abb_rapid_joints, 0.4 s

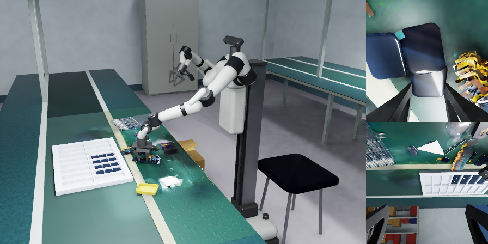R joints 47 78 110 -141 23 -66 -92, 274 -247 341, 55 1 -83, 1 100 1, 89. L joints -49 7 -51 -44 -36 1 -70, 559 90 19, -1 -1 -100, -92 39 1, 37. Camera 926 1692 829, -33 -88 -34, -94 35 0
T_ROB_R: MoveAbsJ [47.1,77.8,109.7,-141.3,23.4,-66.3,-92.3], vmax, fine, tool0;
T_ROB_R: g_MoveTo 89.3;
T_ROB_L: MoveAbsJ [-49.3,7.1,-51.2,-44.1,-36.1,0.9,-69.6], vmax, fine, tool0;
T_ROB_L: g_MoveTo 36.8;

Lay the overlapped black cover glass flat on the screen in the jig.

T_ROB_L: MoveAbsJ [-55.6,19.9,-64.8,-68.6,-20.4,19.5,-70.5], vmax, fine, tool0;
T_ROB_L: g_MoveTo 33.5;
